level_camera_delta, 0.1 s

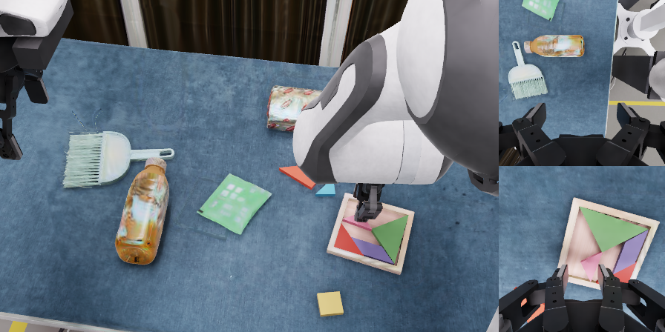R 178 776 516, -2 100 0, -8 0 -100, 37. L -264 524 458, 2 100 -4, -11 -4 -99, 85. Camera 820, 0 80 60, 100 0 0

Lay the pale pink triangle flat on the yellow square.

R501499490501514499500
